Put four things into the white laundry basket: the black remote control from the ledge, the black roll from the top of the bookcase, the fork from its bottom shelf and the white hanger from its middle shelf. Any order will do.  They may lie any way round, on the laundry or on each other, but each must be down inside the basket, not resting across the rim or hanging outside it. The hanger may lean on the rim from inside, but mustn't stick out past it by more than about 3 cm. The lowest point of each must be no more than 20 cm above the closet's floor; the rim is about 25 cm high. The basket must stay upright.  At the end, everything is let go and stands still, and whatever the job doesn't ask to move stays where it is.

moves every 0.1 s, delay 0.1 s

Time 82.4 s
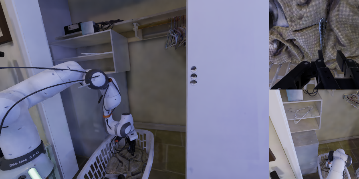C512 R478668438505600501528498596030e437506399

R488413490500492499500
R486415489500492499500
R485416489500492499500
R484416489499491500500
R484416489499491500500
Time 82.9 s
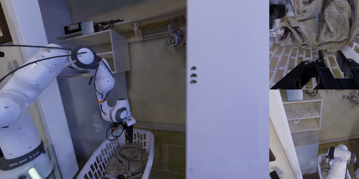C512 R476638438509600504520495598030e429480392

R486415489500492500500
R487415488500492500500
R488415487500492500500
R488415488500492499500
R489415489500492499500
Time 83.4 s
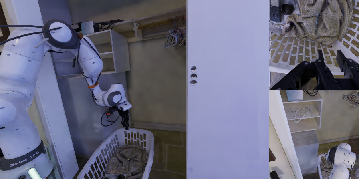C512 R472608436510599506512493599030e415458378

R488415491500491498500
R488415493500491498500
R487415495501491498500
R486415497501491498500
R485416500501491498500
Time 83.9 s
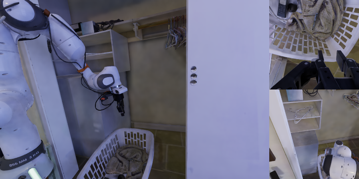C512 R468579434511599508503491600030e393445364

R484416502501491498500
R481417507502491498500
R480418510502491498500
R479418514502491498500
R479418517502491498500
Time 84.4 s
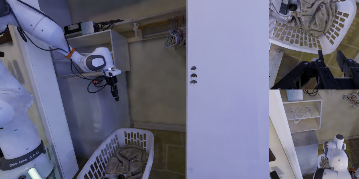C512 R461553434512599511494489599030e373441353

R478418521503491498500
R478419523503490499500
R476421525503490499500
R476423527502490499500
R475424530502491499500
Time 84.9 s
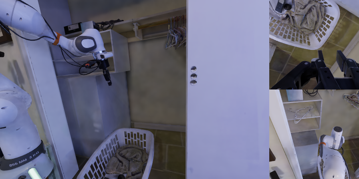C512 R450523441513598517483485597030e360442344

R473426533502491499500
R472428536502491500500
R471429537502491500500
R470431540502491500500
R469432541503492500500
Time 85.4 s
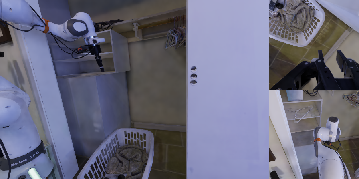C512 R437498452512597522472482594030e357443341

R468434545503492501500
R468437547502493501500
R468439550502493502500
R468440552502494502500
R468441553502494502500
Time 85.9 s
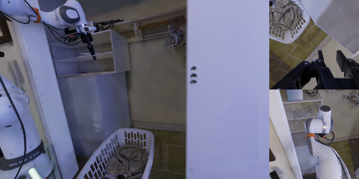C512 R422476465511595528461478590030e359442344

R468441554502493502500
R470444557502493502500
R472446559502493502500
R479457558502494501500
R486465557502495501500
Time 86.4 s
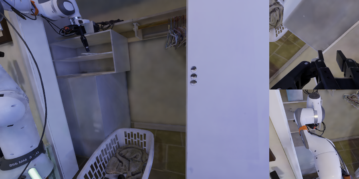C512 R405457482507594533452474584030e367441354

R491472554502496502500
R498479542501498502500
R500484541501498502500
R502487540501499502500
R501489540502499502500
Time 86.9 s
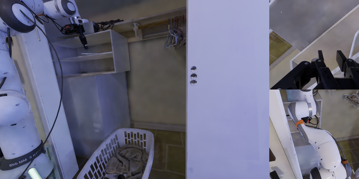C512 R397451497505593536446473580030e377443368

R502491537502499502500
R507492527
R510494522
R511494519
R511495518501502502500
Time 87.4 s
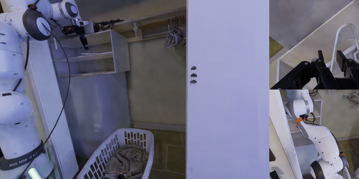C512 R394450506503593537443471577030e381446377

R510496518
R511498517501501502500
R512498516
R513498515
R513498514
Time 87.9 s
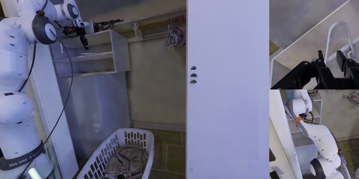C512 R392450511502593538442470576030e383448383

R513498511
R514498509501503501500
R515498506500503501500
R516498505500503501500
R515498505500503501500
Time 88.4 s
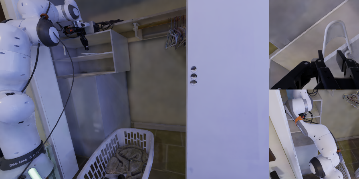C512 R392450513502592538441470575030e384450386

R516498505500503501500
R513498505501503501500
R509497503
R505496501
R502496499
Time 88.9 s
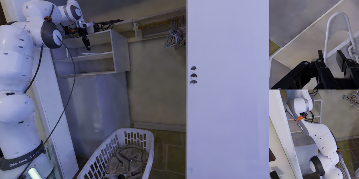C512 R395450514502593538443470577030e385451388

R500497498
R500499498
R500500498
R501501498
R501501498
R500501498
R500501498
R500501498
R500501498
R500501498
hold
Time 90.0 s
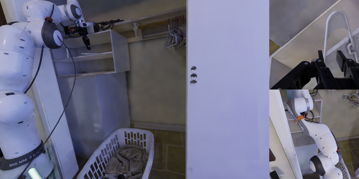C512 R396449514502592539444469577030e385452388

hold
hold
hold
hold
hold
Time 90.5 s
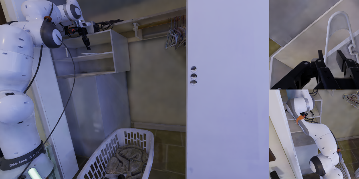C512 R396449514503592538444470577030e385451388

hold
R501510506500501500500
R502520510
R502524512
R502524511
R501519508
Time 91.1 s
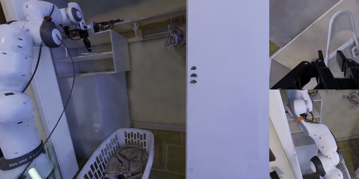C512 R396455516503593537444471577030e385451387

R500513505
R499507503
R499503501
R499501501501501501470
R499499501502501501470
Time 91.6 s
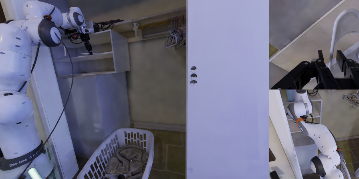C512 R397460518503593537444471578028e386450386

R499498501502501501474
R498498501502501501484
R498498501501501501493
R498498501501501501495
R499498502501501500495
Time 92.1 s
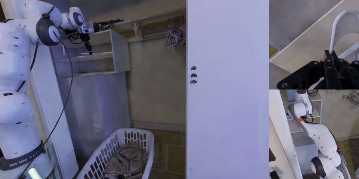C512 R397460518503593538445470578005e385450385

R499499502501500500495
R498499502
R498500501
hold
hold
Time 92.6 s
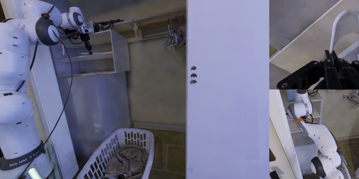C512 R397459518503592538445470578005e385449384

R500497500
R500494499
R500489497
R501486494
R501483487
R501483480
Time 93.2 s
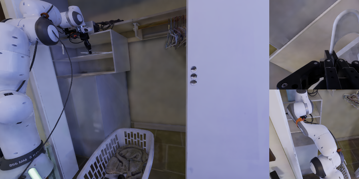C512 R396457518504592540445469577005e385449384

R501487482
R501492486
R502498490
R503502494497499501495
R503503495497499501495
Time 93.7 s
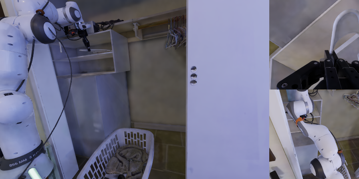C512 R396453514504591540446468578005e383448382

R503502496
hold
hold
R499498501
R498498502
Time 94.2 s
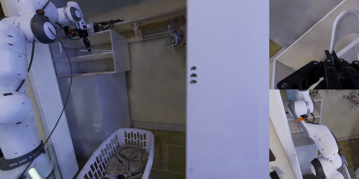C512 R397454512503592538446470578005e384448382

R498499502
R499500503
R500500502
hold
hold
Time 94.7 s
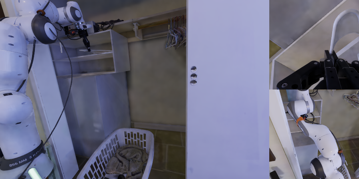C512 R396453512503592538445469578005e384448382

hold
hold
hold
R501500485500495499495
R502500470500490499495
R502500462500489499495
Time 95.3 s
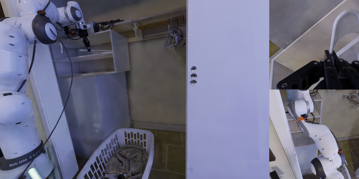C512 R396453513502592538444469577005e384448382

R504500453500489498495
R503502448501489497495
R504504444501489497495
R506505453501492497495
R507506452501493497495
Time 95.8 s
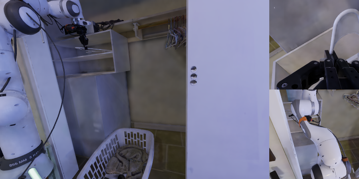C512 R395451498493593537430469565005e378443368

R507507450501493498495
R506507446501492499495
R506506453501494499495
R506505451501495499495
R505506449501495499495
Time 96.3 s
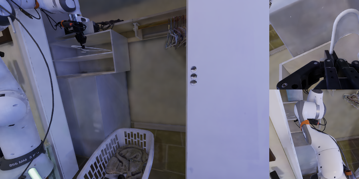C512 R396451484490593536423470557005e371441357

R504506445501494500495
R504505453502496500495
R503504452502497500495
R502505451502497500495
R502505447502497501495
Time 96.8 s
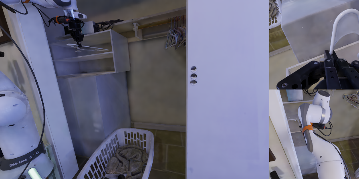C512 R397451467488593534418471550005e363442345

R502505456502498501495
R503505455503499501495
R504506453503499501495
R505507449503499502495
R504506457503499502495
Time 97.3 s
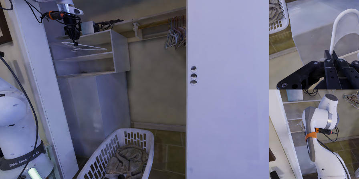C512 R398452451488593533417472548005e356444336

R508507458503499502495
R512509458503499502495
R516511455503500502495
R515510462
R520511464
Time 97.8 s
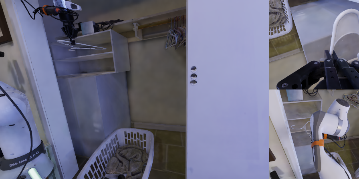C512 R402453436486593534416471546005e351447327

R525513464
R531515462
R527513468
R531514471501502500495
R535515473
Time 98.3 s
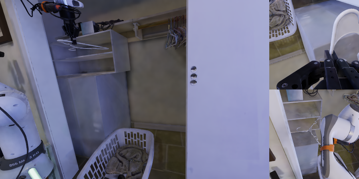C512 R410456425485592535417469546005e350449323

R541517473501503499495
R535515477501503500495
R537516481502503500495
R541517484502503499495
R547518484502504499495
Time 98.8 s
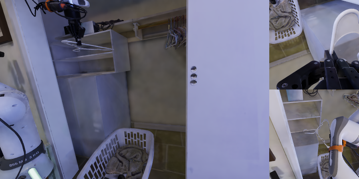C512 R421461416485592535418469548005e351449322

R541516488502503499495
R542518489502503499495
R544521489502504499495
R547524487502504498495
R540521489501504498495
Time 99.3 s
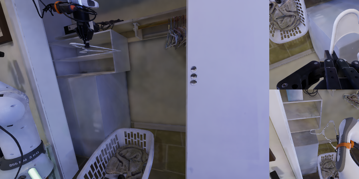C512 R435466411486592536419468550005e354447323

R539524489501503499495
R539527489502503499495
R542531487502503498495
R535528489502503498495
R533531489501503498495
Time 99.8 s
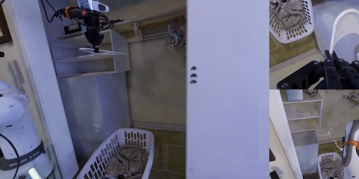C512 R448474407486592536421468552005e357446326

R532535489501503498495
R533539488501503498495
R528534490502503499495
R525537490502503499495
R524540491502503498495
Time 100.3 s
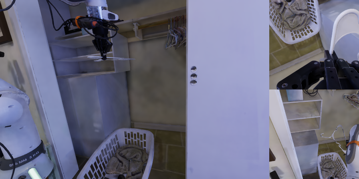C512 R456484404487592537422468554005e360445327

R523545490502503498495
R519539491501502498495
R516541491
R515544492501502498495
R514549492501502498495
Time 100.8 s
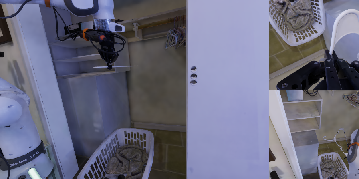C512 R463499401487592537423467555005e362444328

R512541492501502498495
R509543493501502498495
R507544494502502498495
R506549494502501498495
R504542494502501498495
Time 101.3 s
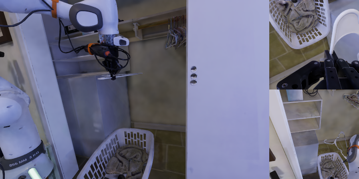C512 R466514400488592537424467556005e363444329

R503543495502501498495
R502544497502502498495
R500548497502502498495
R500541498503502498495
R499542498503501499495
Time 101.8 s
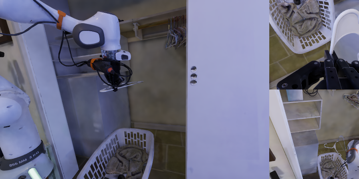C512 R467530398488592536424468556005e365443330

R499543499503501499495
R499548499503502499495
R499540500503502499495
R499542500503502499495
R499543501503501498495
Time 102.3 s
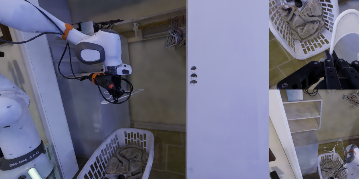C512 R466544397488592536424468556005e368442332

R499547501503501498495
R499540501503501499495
R499541501502501499495
R499543501502502498495
R499548500502502498495
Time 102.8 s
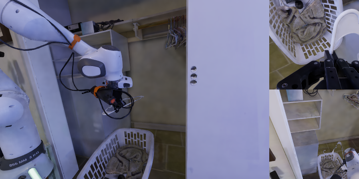C512 R465559397487592537424467556005e375442336

R498541499
R499542498
R500544498
R500548497
R500541495
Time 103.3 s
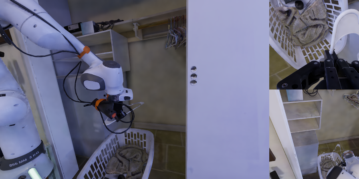C512 R464574398488591539424466555005e383441343

R501543494
R501545494
R502548494
R504541493498501498495
R506543492497501498495
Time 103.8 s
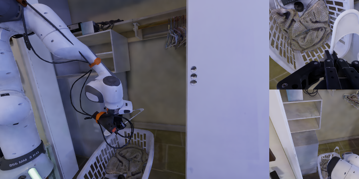C512 R462591398487590541425464555005e395444357

R507544492497501498495
R506548493498501497495
R505541493497500498495
R504544492497500498495
R505545492
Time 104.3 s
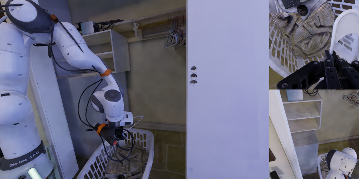C512 R462606397488590541424465555005e405450372

R505548493
R505540492
R505541492
R505543493
R505546493
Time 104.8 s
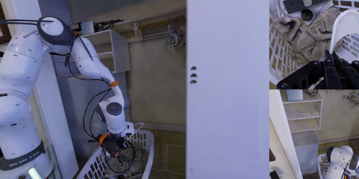C512 R461622397488591540424466555005e416461383

R504539492
R504541492
R505543492
R505546493
R505539492
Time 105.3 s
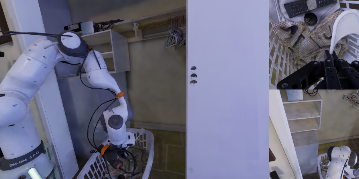C512 R461637397488591540424465555005e424473390

R505541491
R506543491
R506546491
R505539491
R505541490
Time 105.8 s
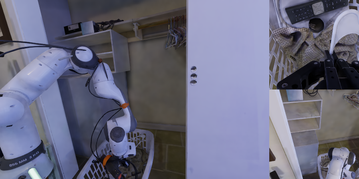C512 R460653397488591541424465555005e432487395

R506542491
R506546491
R506537491
R505535490
R506531490
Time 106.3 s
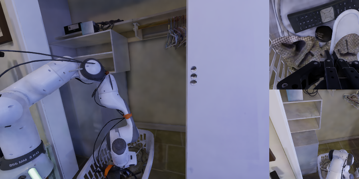C512 R460668397487590541424465555005e437501397

R506528491
R505525491
R505518491
R504515491
R504512491
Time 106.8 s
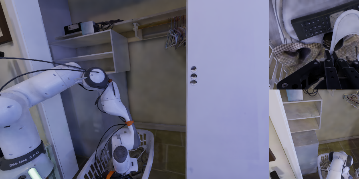C512 R461677397488590541425465556005e439510398

R503510491
R503509490
R502509490
R502509490
R502508490
